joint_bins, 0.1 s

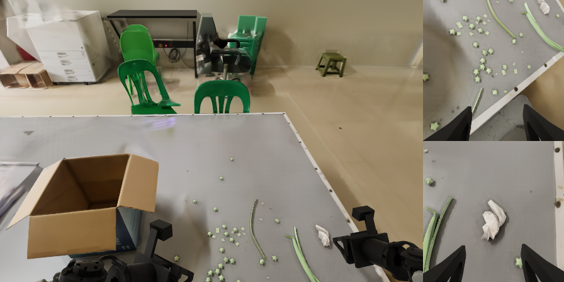R joints 27 -67 1 128 -76 -34 -30, 452 -334 95, 67 12 -74, 19 -98 1, 56. L joints -10 68 -18 -145 98 40 -29, 331 121 184, 37 -60 -71, -50 -77 39, 49. Torso joints -555. Base. Camera 157 57 693, 78 0 -63, 0 -100 1

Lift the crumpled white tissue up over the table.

128 128 128 128 128 128 128 160 128 128 128 128 128 128 128 144 128 132 128 128
